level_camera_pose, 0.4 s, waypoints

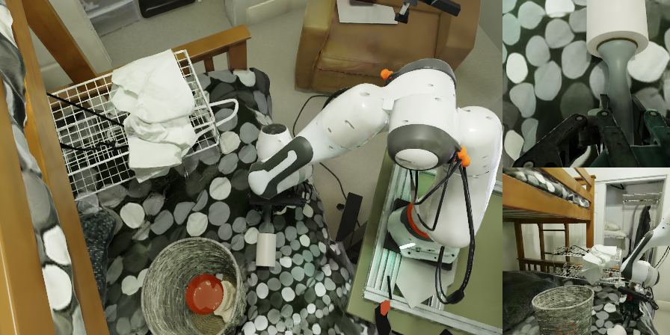R 54 1212 305, -2 88 -48, -100 1 5, 23. Camera 1291, 0 93 36, 100 0 0
R514803326498588452400501505023

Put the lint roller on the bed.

R513807326498588452400500505000
